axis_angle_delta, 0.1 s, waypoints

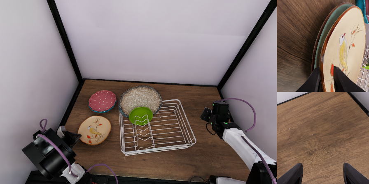R 369 -342 154, 74 -22 -63, -37 -92 -12, 50. L 224 411 46, 65 -39 -66, 48 -47 75, 16. Camera -130 61 859, 67 2 -74, 6 -100 2

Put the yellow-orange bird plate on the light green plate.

right position: -0.4 4.3 2.6; rotation: -0.36 -0.03 0.93 13.9; gripper: 3.6
left position: -1.1 1.5 2.2; rotation: 0.65 -0.75 -0.14 0.7; gripper: 1.7
